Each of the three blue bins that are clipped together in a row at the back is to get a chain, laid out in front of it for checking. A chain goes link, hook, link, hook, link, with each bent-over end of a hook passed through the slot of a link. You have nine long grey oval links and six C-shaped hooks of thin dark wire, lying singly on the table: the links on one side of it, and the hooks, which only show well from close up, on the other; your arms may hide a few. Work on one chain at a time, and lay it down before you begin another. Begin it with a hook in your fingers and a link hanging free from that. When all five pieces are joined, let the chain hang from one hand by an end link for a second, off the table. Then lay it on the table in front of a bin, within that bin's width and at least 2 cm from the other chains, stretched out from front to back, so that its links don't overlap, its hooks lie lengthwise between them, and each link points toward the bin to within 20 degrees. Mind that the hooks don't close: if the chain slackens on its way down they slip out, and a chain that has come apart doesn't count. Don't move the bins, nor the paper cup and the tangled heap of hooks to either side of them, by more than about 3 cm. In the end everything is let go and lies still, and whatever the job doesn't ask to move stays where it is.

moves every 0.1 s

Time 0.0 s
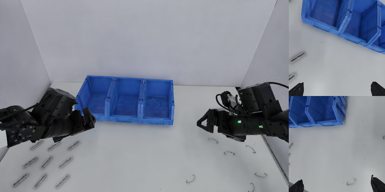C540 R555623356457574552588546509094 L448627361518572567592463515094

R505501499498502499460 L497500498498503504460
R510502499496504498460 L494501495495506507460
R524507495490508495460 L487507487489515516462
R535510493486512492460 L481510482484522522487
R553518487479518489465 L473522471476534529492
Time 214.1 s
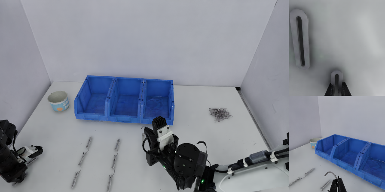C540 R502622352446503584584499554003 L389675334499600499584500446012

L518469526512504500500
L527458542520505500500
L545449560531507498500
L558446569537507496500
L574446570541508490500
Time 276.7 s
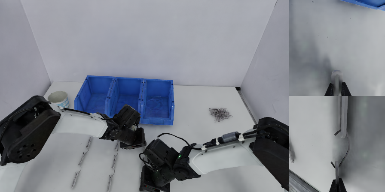C540 R499674327448586500586552497004 L502671373552581527585450486012

R500499500500500500507
R500498496500500500506
R498497491
R498497486
R498496481
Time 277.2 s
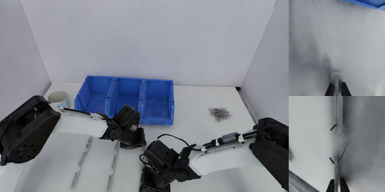C540 R499674325449586499586551496010 L502671373552581527585450486012

R499493478
R501491477
R504477484
R506464490503502501500
R508451497503502501500 L500499501500500500509
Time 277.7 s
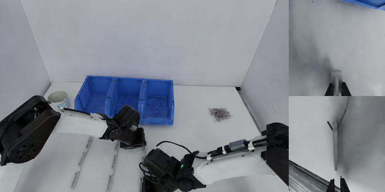C540 R501671316450586496587550497010 L502671373552581527585450486013

R509444501504502502500 L500499501500500500509
R512456509505502501520 L498497500500500500507
R512467517506502500520 L498494499
R522472532510503499514 L495486496
R533470546514503499500 L493478493
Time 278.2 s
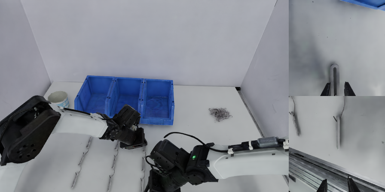C540 R507661318452588498588548496030 L502671373552581527586450486021

R552463563520503498500 L490466487
R567460570524502496500 L488453482
R584466566525500491500 L489451483
R594473559525499486500 L490456486
R600479546523498482500 L485471490500500501510
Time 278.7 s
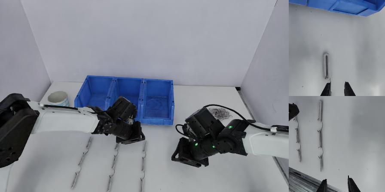C540 R533649343456587522589545499030 L499657370553579529584448486022

R602481537522497480500 L479484493499500504510
R602484525520496477500 L462484498501499506506
R602486516518496475500 L449477504504499507500
R599490505514496474500 L426466510507498509500
R597492497512496473500 L411459515510497511500
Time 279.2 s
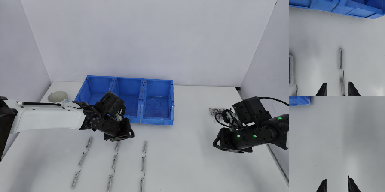C540 R571643353477588541597524503030 L484652371548582532588454488030

R584496492509496475500 L400461509511498514500
R571498489507495477500 L395469501510499517500
R550499490505495482500 L395479489508500519500
R537499492503495485500 L397486481506500520500
R522499496502496490500 L401492471504501521500
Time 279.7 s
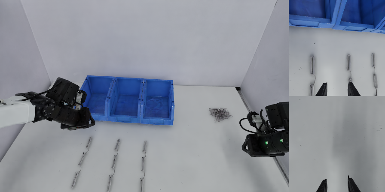C540 R592643350493589546600505506030 L446640373531583546595470490030

R513498499502497493500 L405495464503501521500
R508498500502498495500 L413500459501502521500
R507497501503499496500 L419506455499502520500
R507497501503500496500 L434511456498502518500
R507497501503500496500 L445514459497503516500
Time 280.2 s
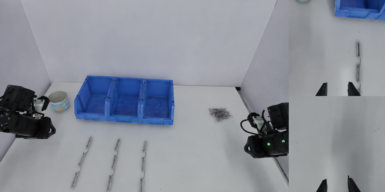C540 R594643349495589545600502509030 L415639360511585551599490495030

R506497502503501497500 L463514467496504513500
R504497502502501498500 L474512475496504510500
R503498502 L486509483496504507500
R501498503 L492507487496503504500
R500498502 L496505490497502503500
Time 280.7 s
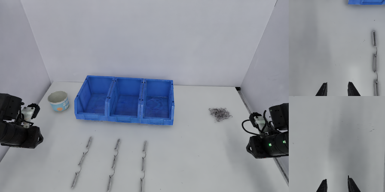C540 R595643349497588547600499508030 L407641354505587549600498493030

R499499502 L497504491498501502500
R499499502 L497504492
R499499502 L497504492
R499499502 L498503493
L498502495
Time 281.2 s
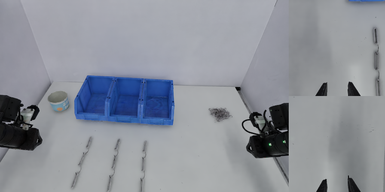C540 R595643350497588547600499508030 L407641353504587549600500492030

L499502497
hold
hold
hold
hold
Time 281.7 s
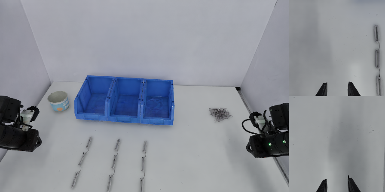C540 R595642350497588547600499508030 L406642352504588548600500492030

hold
hold
hold
hold
hold
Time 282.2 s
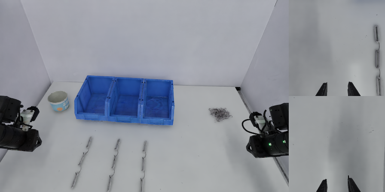C540 R595642350497588547600499508030 L406642352504588548600500492030

hold
hold
hold
hold
hold
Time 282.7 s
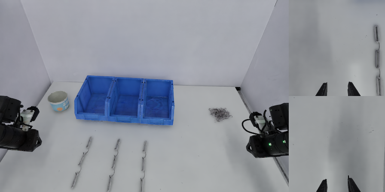C540 R595642350497588547600499508030 L406642352504588548600500492030

done
